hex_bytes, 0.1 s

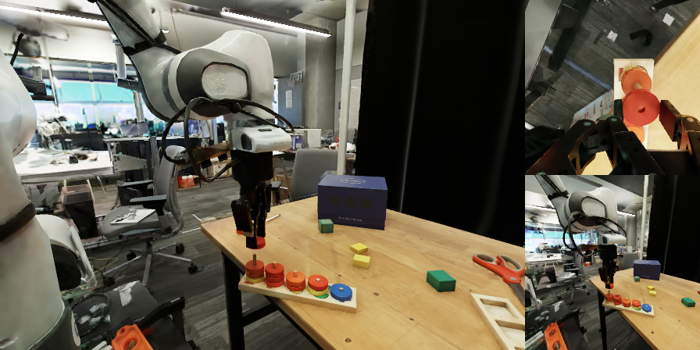R -18 216 455, 0 100 1, 33 -1 94, 36. Camera 319, 0 21 98, 100 2 0

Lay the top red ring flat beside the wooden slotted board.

7397F27EF800800800FF7
